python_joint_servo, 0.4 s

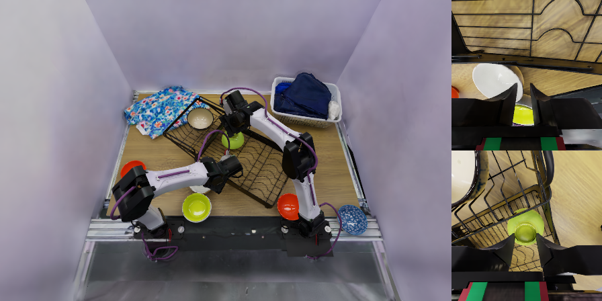R joints 35 126 113 -47 0 0, 423 -6 99, 40 29 -87, 58 -82 -1, 50. L joints -60 89 59 -48 -17 -28, 169 81 61, 35 -2 -94, -48 -86 -16, 30. Camera -162 36 949, 49 -1 -87, 0 -100 1
right.servo_j([0.606, 2.197, 1.976, -0.829, -0.005, -0.006])
right.gripper.move(0.050)
left.servo_j([-1.053, 1.556, 1.031, -0.839, -0.297, -0.492])
left.gripper.move(0.030)

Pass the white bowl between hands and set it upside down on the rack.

right.servo_j([0.608, 2.207, 1.955, -0.811, -0.002, 0.005])
right.gripper.move(0.068)
left.servo_j([-1.050, 1.557, 1.034, -0.840, -0.296, -0.489])
left.gripper.move(0.000)
